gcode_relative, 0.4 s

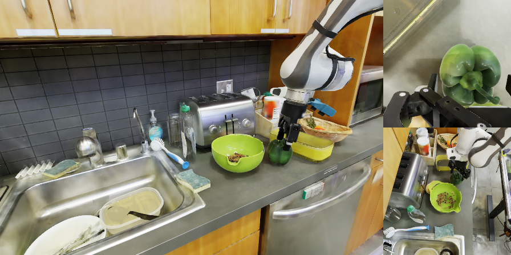R 434 -2 76, 10 14 -98, -79 61 0, 87. Camera -4 573 403, 85 -41 -34, -45 -89 -6

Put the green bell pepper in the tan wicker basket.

G91 G1 X1.4 Y1.8 Z-16.4
